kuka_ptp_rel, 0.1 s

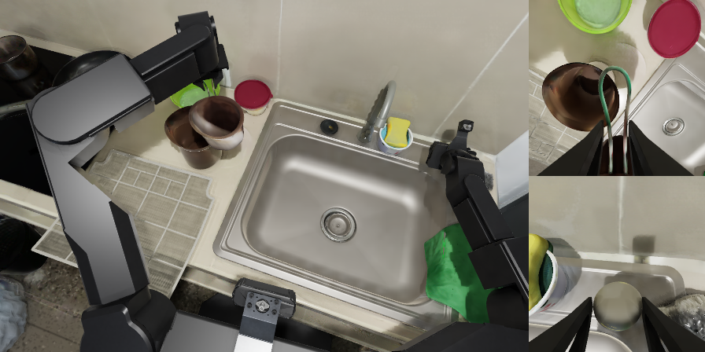R joints -75 53 77 -77 -81 -24 39, 749 -388 90, 76 -1 -65, -1 -100 0, 48. L joints 123 -28 -117 69 119 64 -85, 662 252 277, 10 4 -99, 48 -88 1, 24. Torso joints 60. Base. Camera 151 -13 860, 45 11 -88, 24 -97 0

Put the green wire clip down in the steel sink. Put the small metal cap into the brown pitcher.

R: GRIP(41.4)
L: PTP_REL {A1 0.00, A2 0.76, A3 0.71, A4 1.01, A5 0.22, A6 -0.24, A7 0.10}
L: GRIP(18.9)
